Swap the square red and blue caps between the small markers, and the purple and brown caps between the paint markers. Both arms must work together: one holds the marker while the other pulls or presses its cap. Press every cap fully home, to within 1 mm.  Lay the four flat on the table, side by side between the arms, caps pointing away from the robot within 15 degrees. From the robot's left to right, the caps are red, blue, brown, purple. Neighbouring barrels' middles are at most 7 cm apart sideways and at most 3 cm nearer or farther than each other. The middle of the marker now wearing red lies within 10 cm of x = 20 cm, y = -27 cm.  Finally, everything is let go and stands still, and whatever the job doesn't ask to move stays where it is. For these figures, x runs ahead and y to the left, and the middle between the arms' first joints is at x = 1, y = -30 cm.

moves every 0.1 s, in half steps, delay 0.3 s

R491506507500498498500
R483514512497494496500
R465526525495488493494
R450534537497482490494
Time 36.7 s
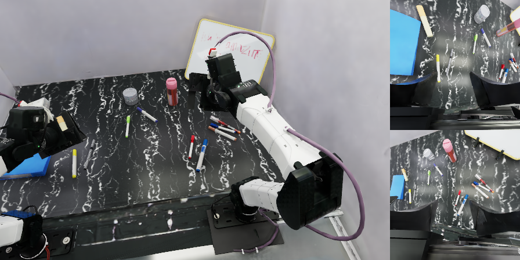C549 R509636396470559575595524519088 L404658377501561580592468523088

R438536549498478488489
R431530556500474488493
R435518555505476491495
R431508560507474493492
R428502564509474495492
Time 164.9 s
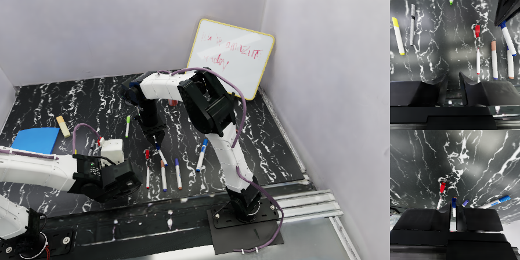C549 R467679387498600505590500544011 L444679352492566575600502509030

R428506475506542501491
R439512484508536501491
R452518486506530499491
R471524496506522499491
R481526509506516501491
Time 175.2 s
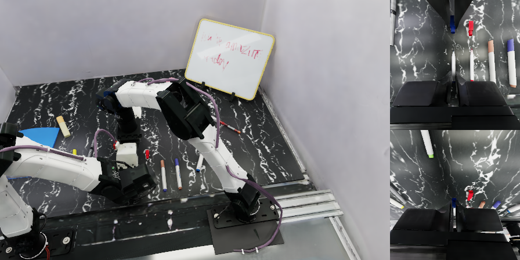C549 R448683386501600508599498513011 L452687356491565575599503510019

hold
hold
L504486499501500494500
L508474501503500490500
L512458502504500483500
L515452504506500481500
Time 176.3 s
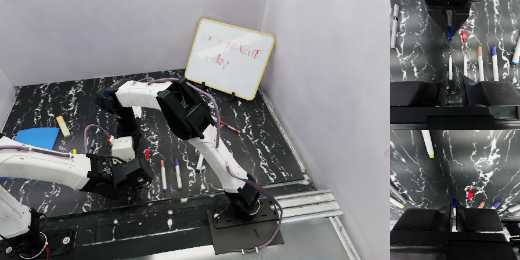C549 R448683386501600508599498513011 L455679357497563578599493510030

L519530493494498517500
L504532497496498513500
L502532500497498510500
L504530501499498506500
L504528503
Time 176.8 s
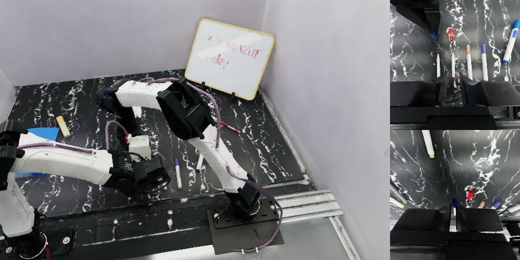C549 R448683386501600508599498513011 L464680357494565576600499508030

L507524505
L507524505
L505528505
L503530504
L500528502
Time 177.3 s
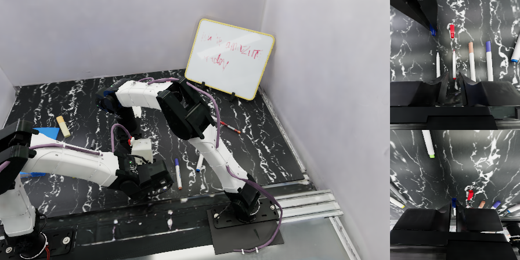C549 R448683386500600508599498513011 L464683357492566575600502509030

L496526499
L494524499
L492522499
L492522499
L492522497499500506500
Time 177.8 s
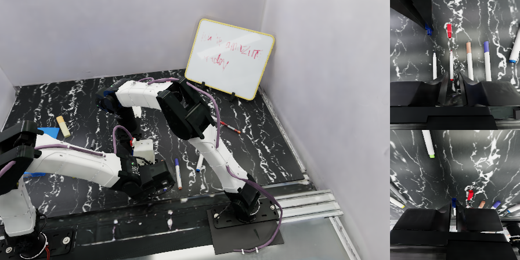C549 R448683386500600508599498513011 L466685357493565575600500509030

L492520497
L494512499
hold
hold
hold
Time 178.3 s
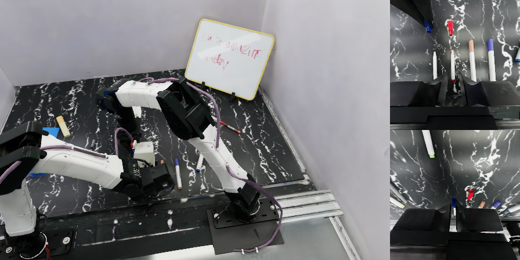C549 R448683386500600508599498513011 L465687357492565575600502509030

hold
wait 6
L498502498500500502470
L498502498500500502470
L498502498498500502481
L496500499498500502493
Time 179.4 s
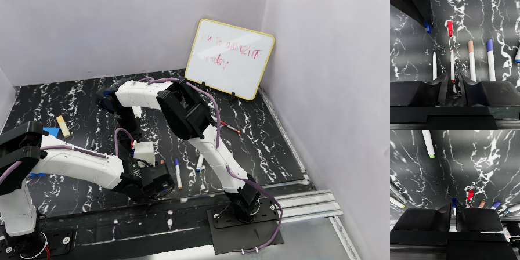C549 R448683386500600508599498513011 L465687357492565576600502509019

L496502499498500502493
L498502498498500502493
R510504503 L500490498500500498493
R519506504 L502480500501500494493
R533510502 L500468500501500492493
R543508504 L496458501503500490493
R533504506 L498458500503500490493
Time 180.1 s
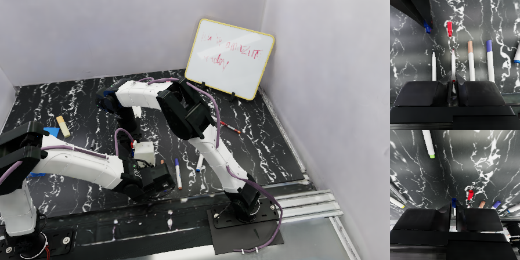C549 R448683386500600508599499513011 L465687358492565576600501509008

R518502502 L494458503503500490493
R505502495 L493462505501500492493
R505504489 L486466504501500494493
R506504487 L485468506
R507502489 L491468507501500494493
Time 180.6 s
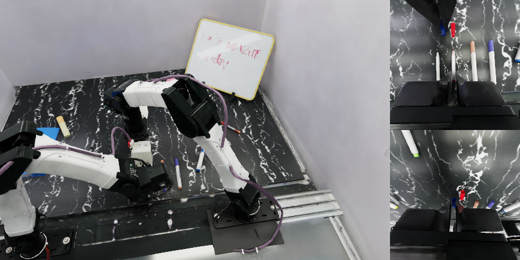C549 R454684386500600509599499512011 L463685357492565576600502509008

R503502492 L491470511501498494493
R501502492 L494470513501498494493
R501502492 L492470513501500494493
R503504492 L496470513501500494493
R503504492 L501472510501500492493
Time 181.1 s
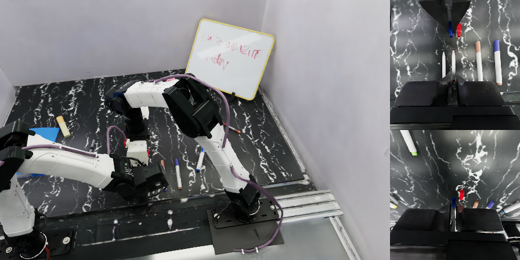C549 R454684385500600509599499512011 L459685356489565575599505509008

R501502494 L507474509501500490493
R499500496 L509474509501500490493
L509474509503500490493
L511474509503500490493
L511476507503500490493
